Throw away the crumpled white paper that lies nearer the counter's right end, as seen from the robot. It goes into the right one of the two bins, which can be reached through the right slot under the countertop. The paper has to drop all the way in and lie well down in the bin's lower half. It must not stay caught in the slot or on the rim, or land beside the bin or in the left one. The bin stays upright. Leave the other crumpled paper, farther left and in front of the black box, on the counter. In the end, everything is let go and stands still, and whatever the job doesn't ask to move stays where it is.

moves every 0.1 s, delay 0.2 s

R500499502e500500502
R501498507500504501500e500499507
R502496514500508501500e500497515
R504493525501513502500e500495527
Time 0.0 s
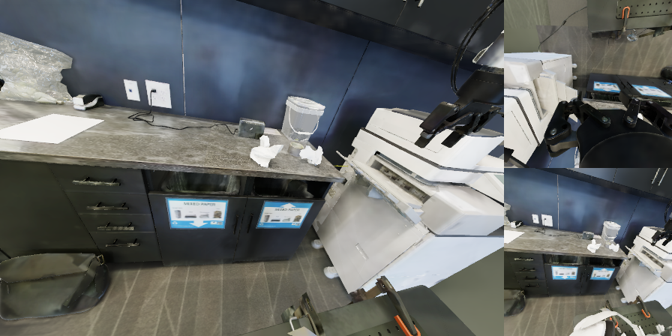C532 R622523342510599513402512482088e597430219

R505491537501518503500e500494539
R505490548501523504500e500494551
R504491558500527505500e499495563
R503494567500530505500e499498573
R502497573499533505500e498502580
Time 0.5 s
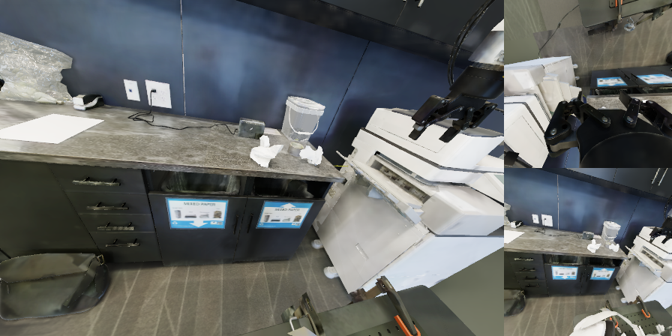C532 R624520354509599514401508508088e596429231

R500501578499536506500e496507586
R498505582499537506500e495513590
R495511585499538506500e494521592
R492517587499539506500e494528593
R489523587499539507500e493536593
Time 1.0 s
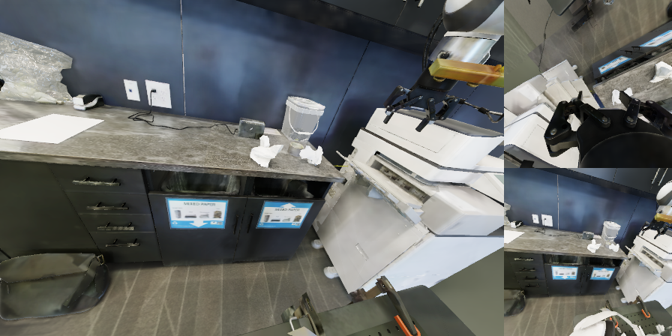C532 R623520378508599513411501545088e595431254

R484528586499539506500e491543590
R480533584499538506500e490550586
R477537580499537506500e489555581
R473541575499536506500e489560575
R471543569499534506500e489563569
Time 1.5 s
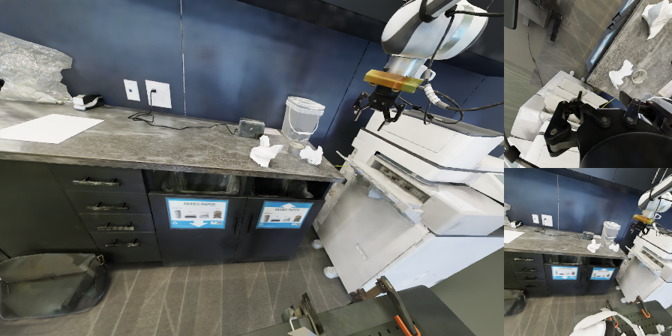C532 R617532406505599511442493581088e593443282

R470544562498532505500e489565561
R469544554498529505500e490565553
R469542547498526504500e491563546
R471539540499523504500e492559538
R473534533499520504500e493553531
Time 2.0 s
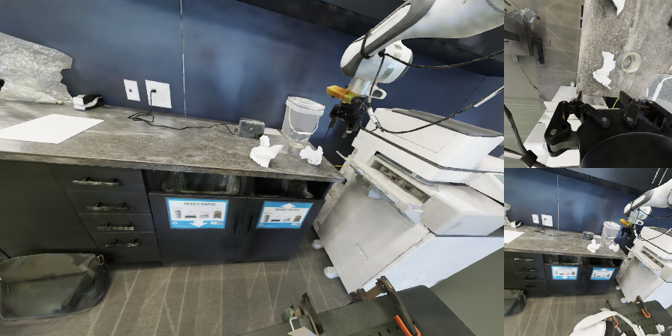C532 R604552428501600509481491598088e589463302

R477528526499517504500e494546524
R482520520499514503500e496538518
R488511514499510502500e497528513
R493503509499506501500e498519508
R496498505499504500500
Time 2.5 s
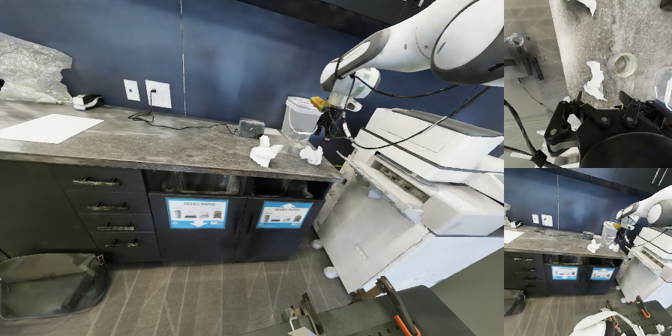C532 R597563435499600509499491600088e588476310

R498495502
R498495501
R498496500
R498496500
R499497500
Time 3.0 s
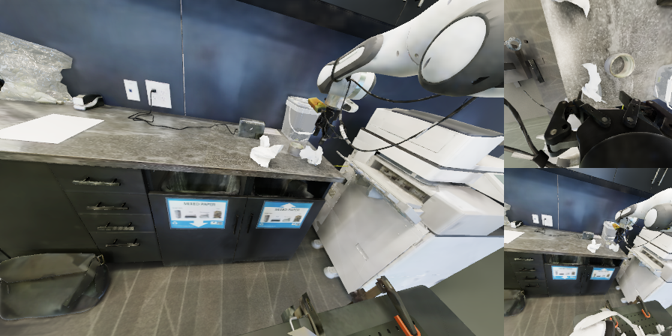C532 R596562436499600509501491600088e587479311

hold
hold
hold
hold
hold
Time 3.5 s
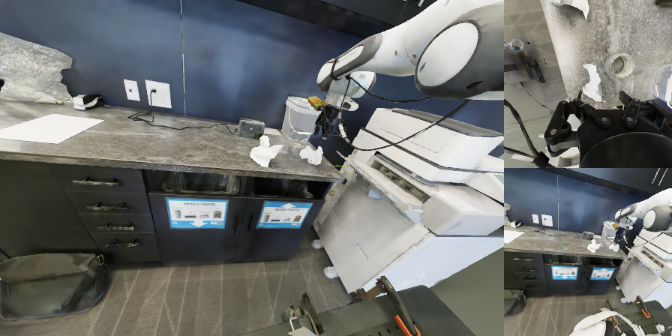C532 R596562436499600508502492600088e587479312

hold
hold
R499509500499499501472
R499519499499499500472
R499533500498499500474
R498544500498498500484
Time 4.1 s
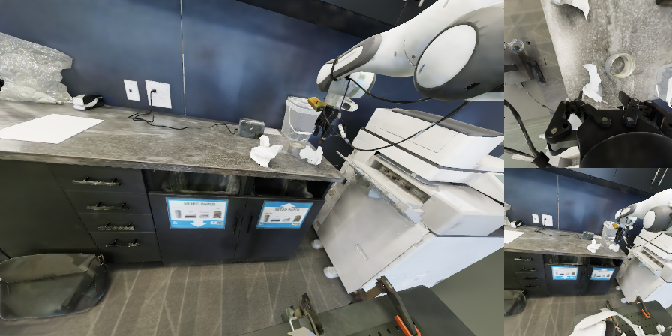C532 R596564436499600507502493600071e587482312

R498537503499498500493
R498534505
R498530507501498500500
R498521507
R498517508
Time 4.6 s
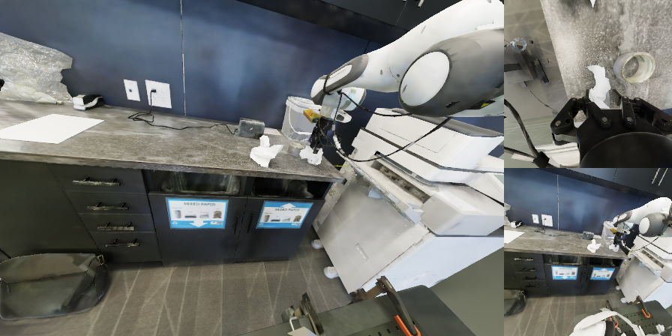C532 R595578434500600502501498600059e586487314

R499515508
R499510508502499501460
R500506507502499501460
R500503507502499501460
R501501506502499502460
